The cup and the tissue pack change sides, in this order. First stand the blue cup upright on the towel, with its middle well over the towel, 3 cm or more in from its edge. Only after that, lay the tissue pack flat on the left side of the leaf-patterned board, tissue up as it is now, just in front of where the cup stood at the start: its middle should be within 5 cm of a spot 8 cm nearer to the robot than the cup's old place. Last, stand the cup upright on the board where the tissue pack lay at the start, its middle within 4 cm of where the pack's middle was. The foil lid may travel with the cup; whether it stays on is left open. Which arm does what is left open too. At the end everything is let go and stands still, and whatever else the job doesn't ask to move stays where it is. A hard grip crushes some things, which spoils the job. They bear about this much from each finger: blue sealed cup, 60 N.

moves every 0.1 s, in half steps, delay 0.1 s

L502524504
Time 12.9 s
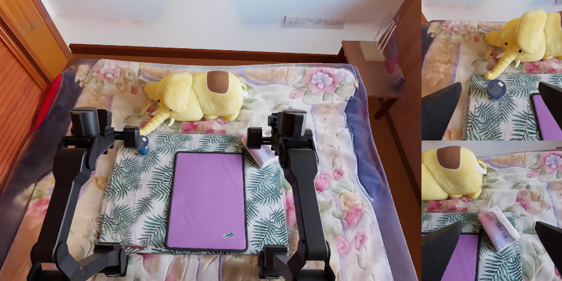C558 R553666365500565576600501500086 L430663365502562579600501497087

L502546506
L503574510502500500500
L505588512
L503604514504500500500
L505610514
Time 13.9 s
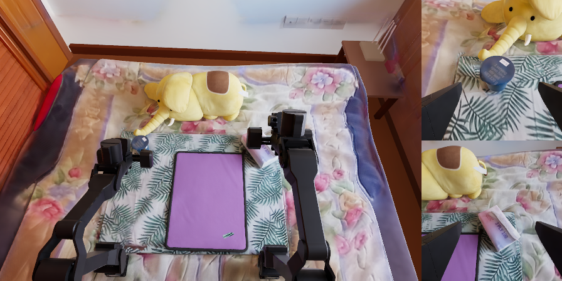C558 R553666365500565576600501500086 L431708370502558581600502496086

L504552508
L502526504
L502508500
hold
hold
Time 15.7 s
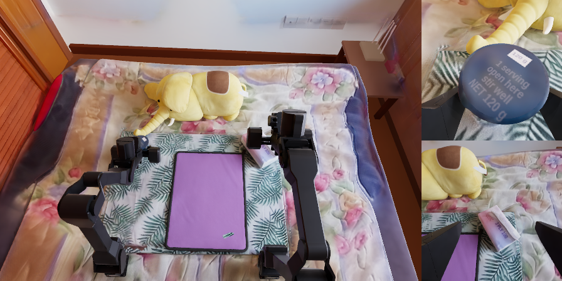C558 R553666366500565576600501500086 L432727387502558581600501496060

L500500500500500500490
L500488498500500500490
L500478498500502500490
L500464496500500500495
L500454496500500500490
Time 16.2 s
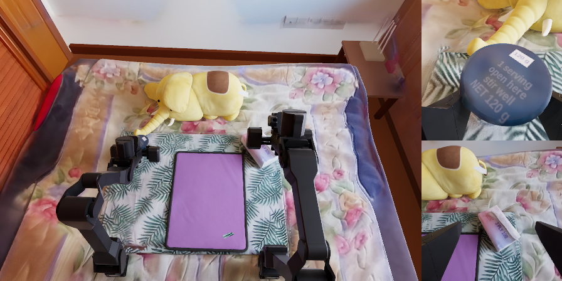C558 R553666366500565576600501500086 L431724386502558581600501496054

L500470498500500500495
L500490500500500500495
L500500500500500500495
L502500500500500500505
L528490491500508500500
L553484483500516500500
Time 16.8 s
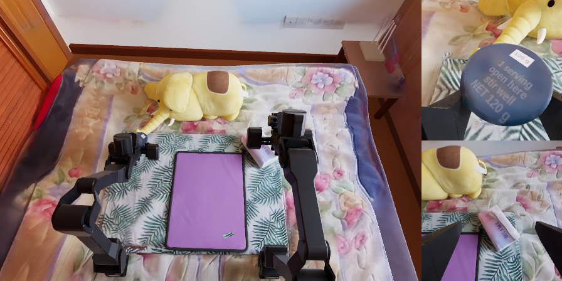C558 R553666365500565576600501500086 L433719385503559581600501495054

L588478470500524500500
L604474463502528500500
L618476460502532500500
L620480458500534500500
L626486456500536500500
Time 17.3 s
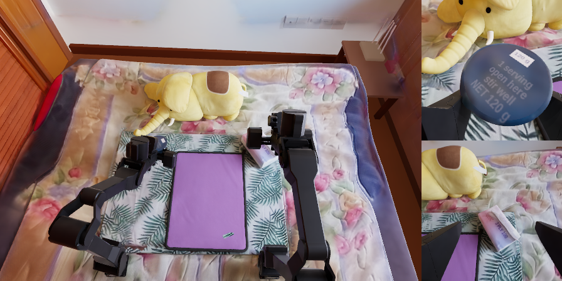C558 R553666366500565576600501500086 L459714377524558578595501470054

L628490457500534500500
L622502458500534500500
L620514458500532500500
L604522465500528500500
L594524469502526498500
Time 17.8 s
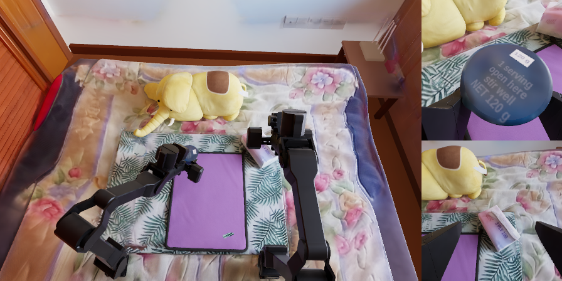C558 R553666366500565576600501500086 L489716366545559567583501444054

L561538479500516500500
L541546486500508500500
L516544493
L506532498
L502516502500500500528
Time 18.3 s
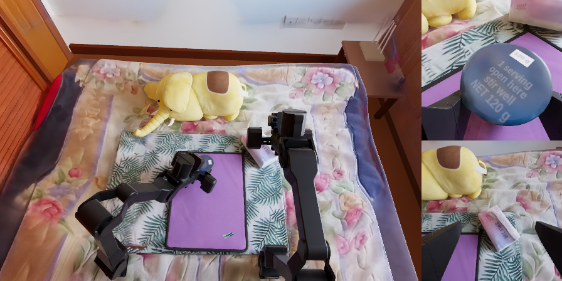C558 R553666366500565576600501500086 L498725363550559564578501438054

L500506500500500500528
L500500500500502500518
L500498500
hold
hold
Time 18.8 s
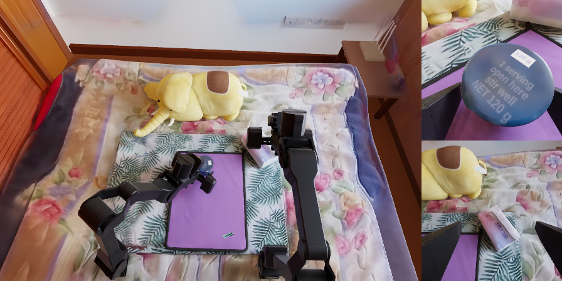C558 R553666366500565576600501500086 L498726364550559564578501438082

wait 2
R506526504494492498500 L491486487
R511550511488484495500 L479476471
R517580517480476495500 L460460452
R521596521476470493500 L447450439
R525612523472466493500 L424450454488484491495
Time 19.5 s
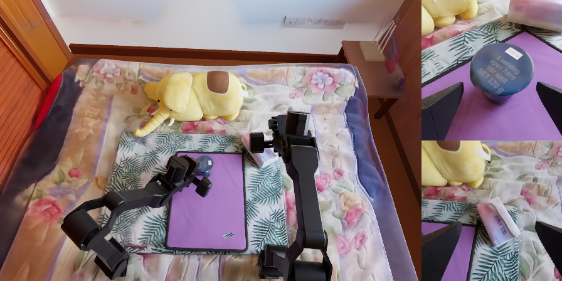C558 R556680368491574567599499514086 L491718355550558564578501438082

R527616523472464491500 L407456471479468485495
R523610525474466493500 L396464491469454480490
R519600529476468493500 L396472501465450478490
R512580531478474495500 L396474507463450476490
R510566531482478495500 L396472507463450476490
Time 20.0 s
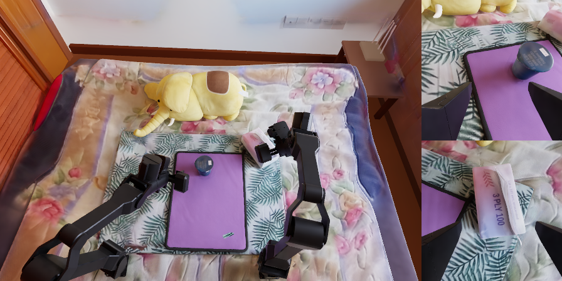C558 R562706374479587544591501542086 L467709352536567564593475473060

R505548524488484495500 L394472507463450478490
R503536520490488497500 L396472505463448476490
R503516512494494498500 L396470505463448476490
R502504504 L396472505463448476490
L396474505463448476490
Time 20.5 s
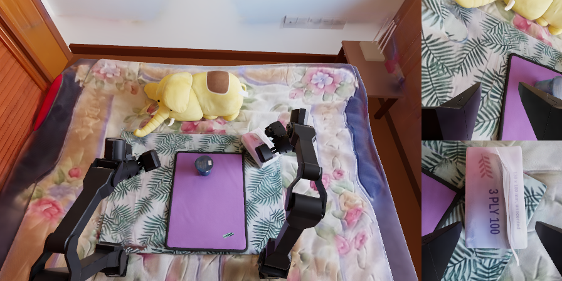C558 R562714378477590536587503550086 L440701354524580554586457526034

L398474505463450476490
L400474507465452478490
L402474505465452478490
L420480504471460480490
L438482503477468485493
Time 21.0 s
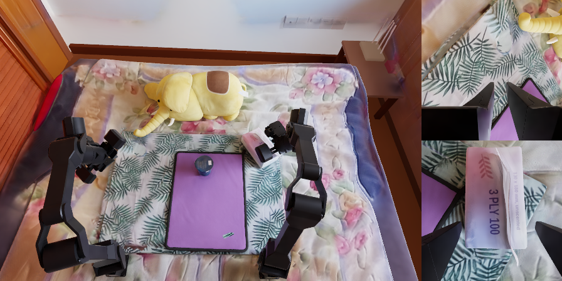C558 R562714378477590536587503550086 L416694355521590538557457570011

L468490502488482493495
L490496501496494498496
hold
hold
hold
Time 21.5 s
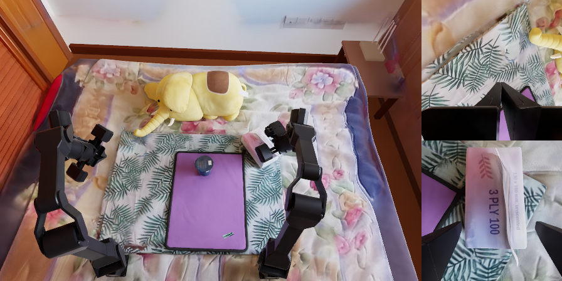C558 R562714378477590536587503550086 L412693356521591535550460576000

L500502498500500500505
hold
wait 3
R496512502
R492522506500496500500
R492530504
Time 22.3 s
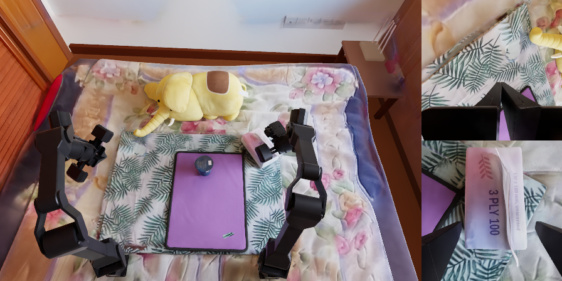C558 R562715378477590536586502550086 L413693355521591535551460576000

R496534500
R498532500
R500530500
R500528498
R500532498
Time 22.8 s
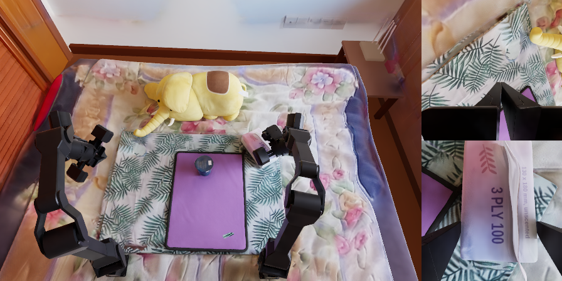C558 R561721379475590537586502552087 L412693355521591535551460576000

R498532498
R500532496
R500524496
R502518496
R502510496498502500494
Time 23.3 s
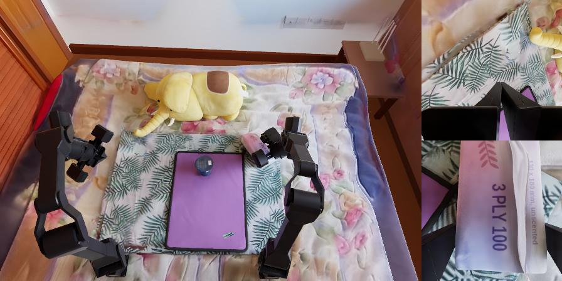C558 R560725379475589537585502552087 L413693355521591535551460576000

R502508496498502500494
R502506496498500500488
R500504496498500500488
R500492494498500500488
R501482490498502500488
